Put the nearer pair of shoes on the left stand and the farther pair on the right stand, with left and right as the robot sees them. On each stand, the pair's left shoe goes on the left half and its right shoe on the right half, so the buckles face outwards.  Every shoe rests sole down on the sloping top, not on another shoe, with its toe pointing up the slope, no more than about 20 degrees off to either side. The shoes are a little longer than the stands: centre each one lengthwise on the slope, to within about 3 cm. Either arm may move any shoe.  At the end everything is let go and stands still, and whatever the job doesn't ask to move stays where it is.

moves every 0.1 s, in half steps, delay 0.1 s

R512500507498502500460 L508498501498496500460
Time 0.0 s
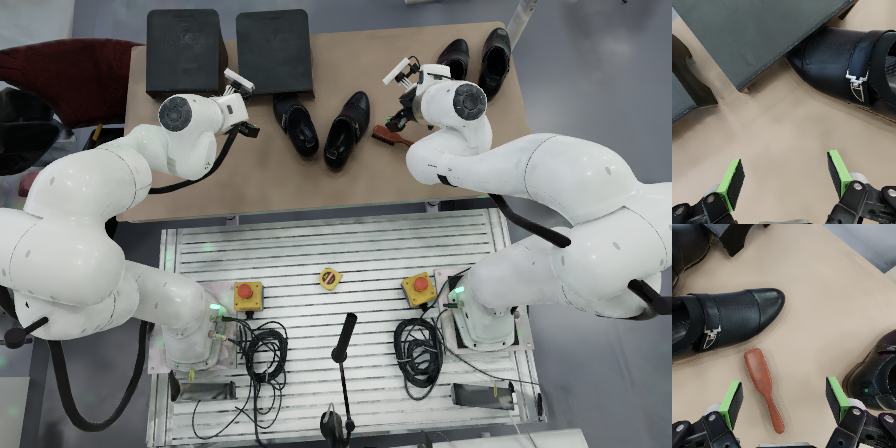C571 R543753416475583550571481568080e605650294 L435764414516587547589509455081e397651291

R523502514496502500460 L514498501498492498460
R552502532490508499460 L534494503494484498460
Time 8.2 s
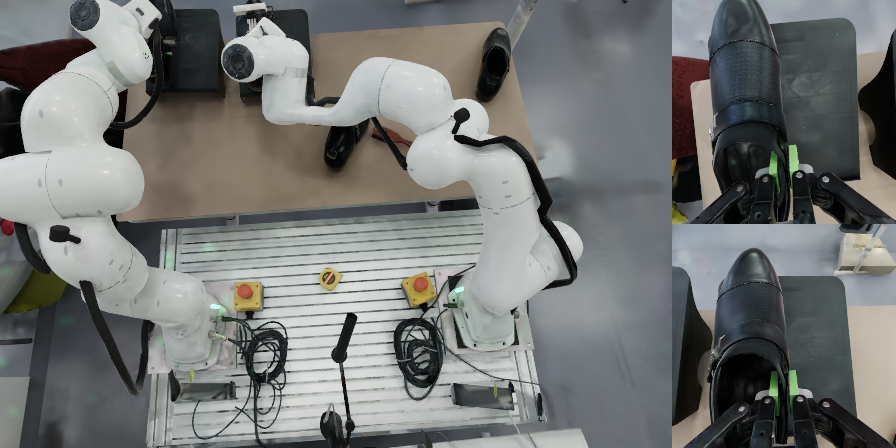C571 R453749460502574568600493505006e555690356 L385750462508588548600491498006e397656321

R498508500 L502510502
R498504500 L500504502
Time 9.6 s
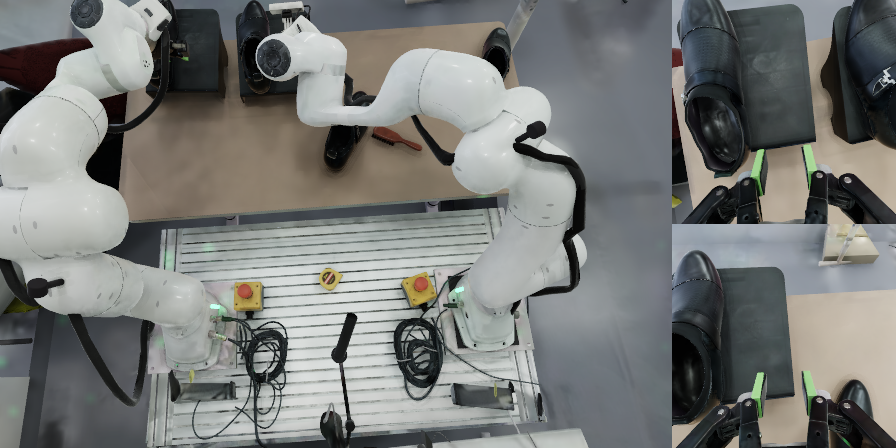C571 R481740450507577563600492500036e574666344 L401738446513590542599489494037e395652304

R634518502490506499500 L602520455490506495500
R636520500490506499500 L602518453490508497500
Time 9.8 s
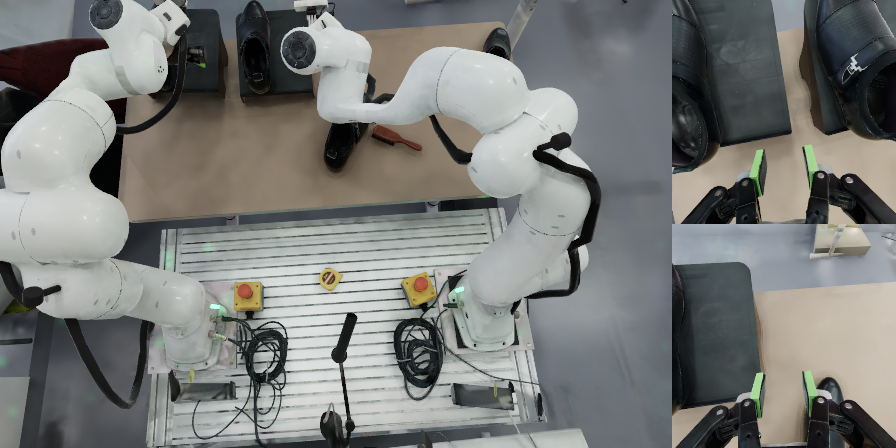C571 R495741450509579560600491497037e580662340 L412740442515591539599487492038e396651302

R636518502490506499500 L602518453488508497500
R632516502490506499500 L601518457490506495500
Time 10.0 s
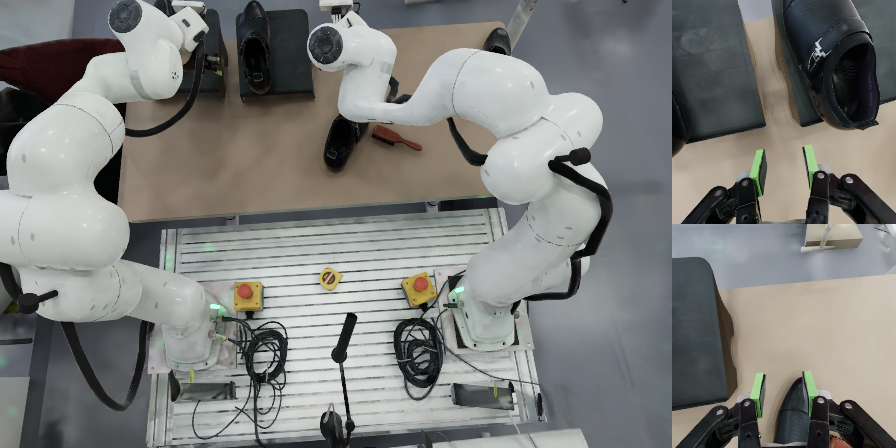C571 R509743451511581557599490495037e585658335 L423742437518592535598486489038e397651301

R634518502490506499500 L603520457490506495500
R634518502488506499500 L604518456490508495500
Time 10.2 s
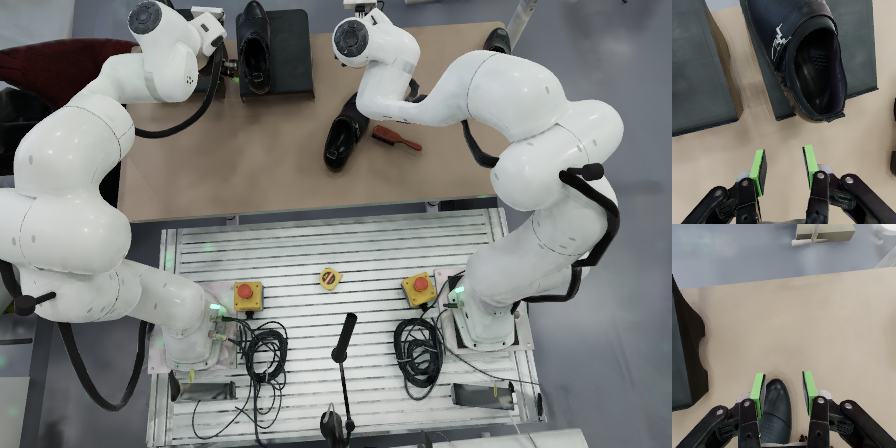C571 R524744452513583554599489493037e588655330 L433743433520593531598484487038e398651300

R634516502488506501500 L604518456488508495500
R632514504490506501500 L603518457488506495500
